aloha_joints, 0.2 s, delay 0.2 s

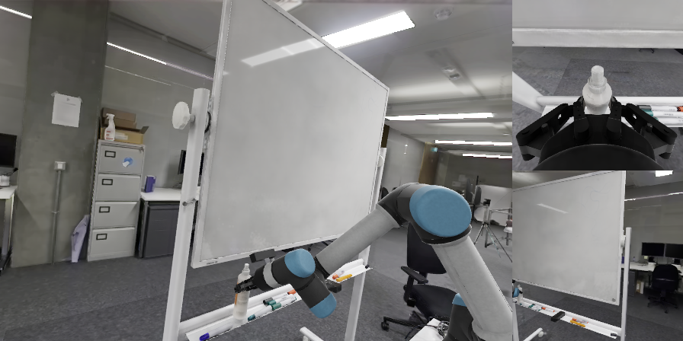R joints -137 -52 102 -182 -120 28, 523 509 111, 76 4 -65, 5 -100 1, 45. Camera -119 1051 568, 78 -63 -6, -61 -78 15
[-2.385, -0.916, 1.783, -3.172, -2.090, 0.497, 0.53]

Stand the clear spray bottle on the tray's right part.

[-2.385, -0.946, 1.782, -3.143, -2.091, 0.497, 0.06]
